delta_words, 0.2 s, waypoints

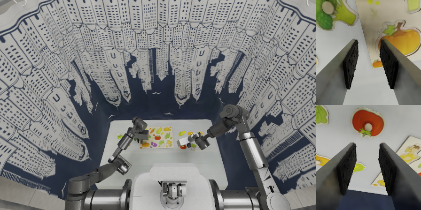R 207 1198 603, -11 94 32, -94 0 -34, 26. L -165 1238 633, 1 100 -3, 98 -2 -20, 26. Camera 1277, -1 76 65, 100 1 0

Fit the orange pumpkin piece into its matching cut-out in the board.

R right 4 down 3 tipaway 0 open 1 L left 107 down 4 near 7 tipaway 1 ccw 10 tipleft 1 open 1
